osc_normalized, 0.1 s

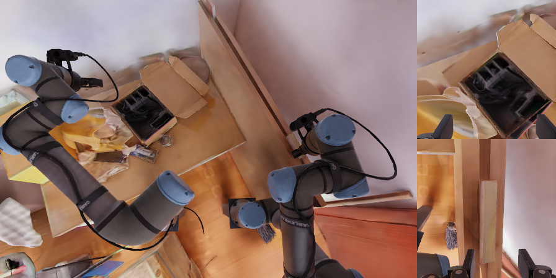R 247 -397 1276, 11 -26 -96, 39 -88 28, 49. L 539 449 1294, 46 1 -89, 0 -100 -1, 87. Camera 70 -1 1995, 30 -3 -95, -4 -100 2

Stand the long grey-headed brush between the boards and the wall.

[-0.104, -0.088, 0.037, 0.010, 0.024, 0.074, -0.26, 0.000, 0.000, 0.000, 0.000, 0.000, 0.000, -0.99]
